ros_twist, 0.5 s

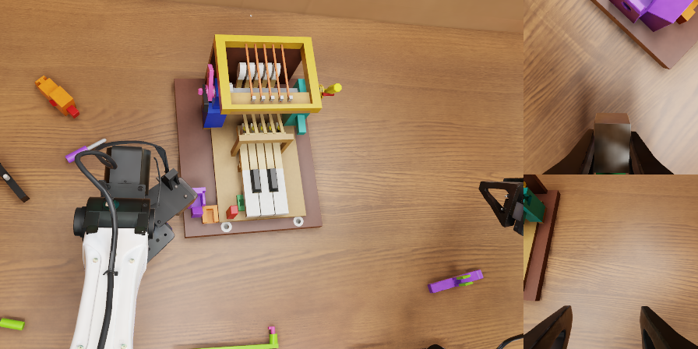R 296 -331 253, 59 22 -77, 15 -98 -16, 50. L 271 212 73, 13 -15 -98, -73 -68 1, 22. Camera 140 206 860, 27 -23 -93, -6 -97 23

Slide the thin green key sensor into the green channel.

right_twist: {linear: {x: 0.000, y: 0.000, z: 0.000}, angular: {x: 0.00, y: 0.00, z: 0.00}}
right_gripper: {position: 0.050}
left_twist: {linear: {x: -0.113, y: -0.175, z: -0.056}, angular: {x: -0.04, y: 0.00, z: -1.10}}
left_gripper: {position: 0.000}
